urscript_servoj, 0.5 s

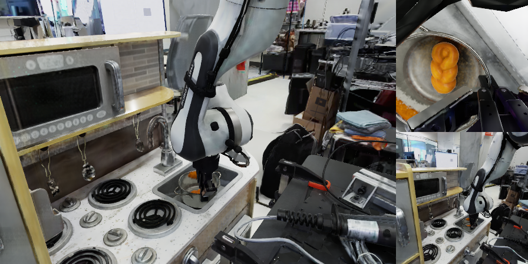R joints -3 63 -7 -103 20 170 -76, 583 -126 -18, 7 -5 -100, -78 62 -9, 7. Camera 202 393 471, 56 -72 -40, -79 -62 0
servoj([-0.0443, 1.1079, -0.1185, -1.8029, 0.3469, 2.9700, -1.3281])
rq_move(236)

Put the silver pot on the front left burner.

servoj([-0.0157, 0.9427, -0.1473, -1.9295, 0.3404, 2.9268, -1.3238])
rq_move(255)
